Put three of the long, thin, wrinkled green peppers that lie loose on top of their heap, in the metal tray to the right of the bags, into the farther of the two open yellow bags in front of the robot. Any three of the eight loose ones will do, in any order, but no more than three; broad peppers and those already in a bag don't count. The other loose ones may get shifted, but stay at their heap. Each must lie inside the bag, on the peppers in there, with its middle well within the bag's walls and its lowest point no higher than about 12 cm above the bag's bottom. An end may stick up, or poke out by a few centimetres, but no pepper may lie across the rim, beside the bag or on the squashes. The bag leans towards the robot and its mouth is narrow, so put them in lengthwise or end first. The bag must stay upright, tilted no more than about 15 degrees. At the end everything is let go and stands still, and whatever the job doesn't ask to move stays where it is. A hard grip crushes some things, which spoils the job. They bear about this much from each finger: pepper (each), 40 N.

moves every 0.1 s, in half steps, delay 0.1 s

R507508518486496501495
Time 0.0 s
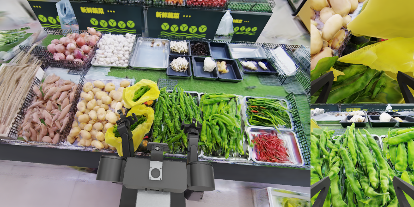C557 R569788399506536593600500493099e572799283 L455789404506563578587459526099e456801301

R515512537472492502495
R526508554470492500490
R532506556472492498490
R527518550468492498490
R529522548466492496490
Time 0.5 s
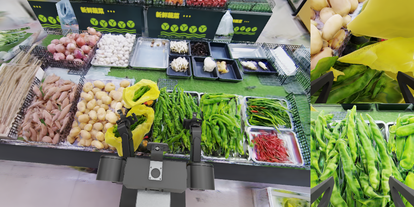C557 R571793406499558581600501500084e578798295 L455789404506563578587459526099e456801301

R520508535482496497490
R516508531484496497490
R512516525478494499490
R518518531476494500490
R518498527490496497490
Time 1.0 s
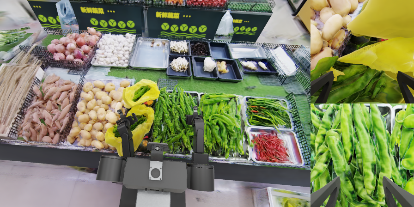C557 R575797413496574568600501505065e584794307 L455789404506563578587459526099e456801301

R511502519492498497490
R507508516488496499490
R509510517486496499490
R515498521490498499491
R513500519490498499495e530476528
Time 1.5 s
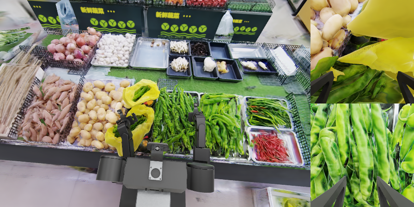C557 R576798417495580560600500508045e587790314 L455789404506563578587459526099e456801301

R511506515488498499500e532474526
R515504513492498495500
R509498509
R502498506
R502498504
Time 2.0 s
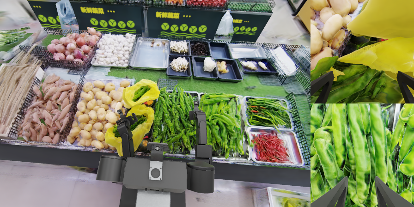C557 R577799419495583556600500510042e591787318 L455789404506563578587459526099e456801301

R504496504
R502496504
R504496504
R502498502
hold
hold
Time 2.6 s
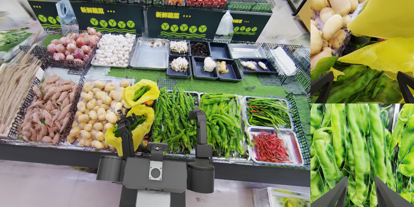C557 R578799419495583556600500510042e591787319 L455789404506563578587459526099e456801301

hold
R500518504
R499538508
R499556508496500500500
R496562504
R494560504
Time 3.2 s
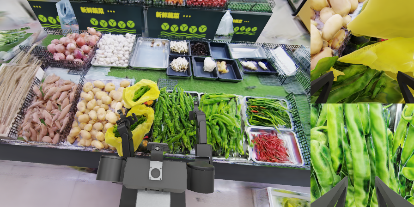C557 R578805422494583556600500510042e591787319 L455789404506563578587459526099e456801301

R494560504
R494540500496500498495
R492522497496500500495
R490512497498498500490
R492510497498500500490
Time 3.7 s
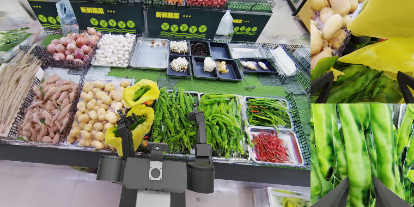C557 R579812423495583556600500510036e591787319 L455789404506563578587459526099e456801301

R492510497498500500490
R492508499498500500490
R492506499498500500490
R492506499500500502490
R492506499500500502495
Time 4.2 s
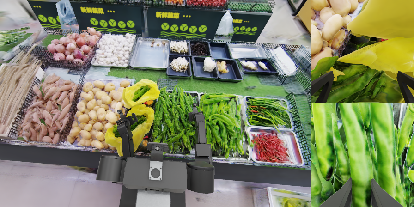C557 R579812423495583555599499510025e591787319 L455789404506563578587459526099e456801301

R494506498498500502495
R497478488502498500495
R499448480504496500505
R497416480508490495500
R500384496516486493500
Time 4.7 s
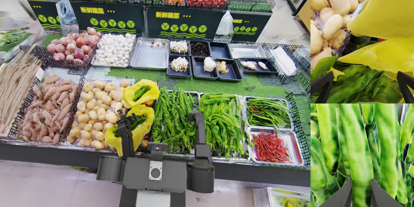C557 R577810420494585552599500512025e591787319 L455789404506563578587459526099e456801301

R493370511519480487500e547466521
R489364521521474483500e556454534
R476382524519468481500
R465404522517468483500
R461426523513468483500
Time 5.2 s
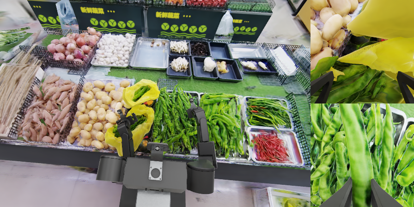C557 R570790421490582556594490532025e597781324 L455789404506563578587459526099e456801301

R468432526513470483500e539446543
R482444523511478487500e541448537
R499462518507486487500
R501478512504490494500
R499482510504492496500
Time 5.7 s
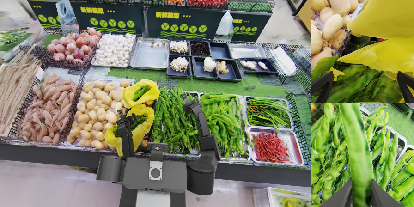C557 R561781425485580558584479550025e601773332 L455789404506563578587459526099e456801301

R501476512506494496500e527468512
R499474512506492496500e529464514
R507474512505492492500
R511478509506496496500
R510482505
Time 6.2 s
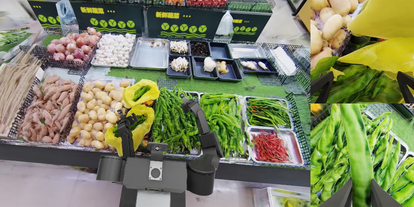C557 R558780427483580557580477556025e603769335 L455789404506563578587459526099e456801301

R514484501e520482501
R516482503e520482501
R516480503
R508480503
R504488502
